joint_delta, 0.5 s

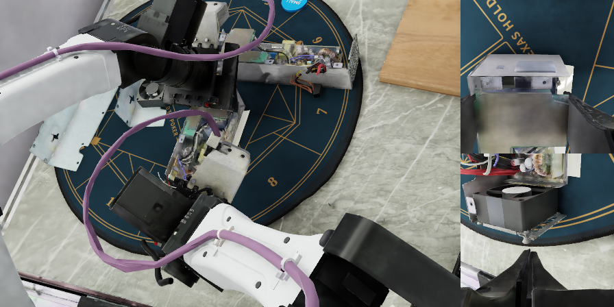R joints 66 106 68 -15 14 77, 199 117 64, 47 43 -77, -13 -83 -55, 0. L joints -25 118 90 -37 -9 -16, 428 123 53, 45 -5 -89, -12 -99 0, 68. Camera 5 -206 701, 42 36 -83, 19 -93 -31

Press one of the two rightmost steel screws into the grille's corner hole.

R501506505494503504500 L500500500500500500487
